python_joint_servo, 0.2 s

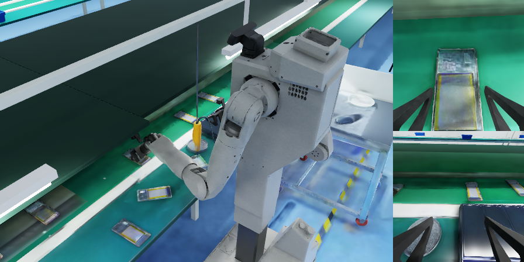R joints 32 -4 -3 126 -5 -27 0, 438 -258 163, 93 -3 -38, -3 -100 0, 89. L joints 12 11 -20 -81 31 46 -22, 673 130 19, 65 -5 -76, -7 -100 1, 89. Camera -552 1298 1316, 48 -67 -56, -82 -58 0
right.servo_j([0.552, -0.063, -0.054, 2.204, -0.081, -0.468, -0.009])
right.gripper.move(0.089)
left.servo_j([0.206, 0.185, -0.355, -1.416, 0.535, 0.810, -0.380])
left.gripper.move(0.089)

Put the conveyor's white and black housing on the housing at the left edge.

left.servo_j([0.208, 0.179, -0.349, -1.416, 0.526, 0.811, -0.386])
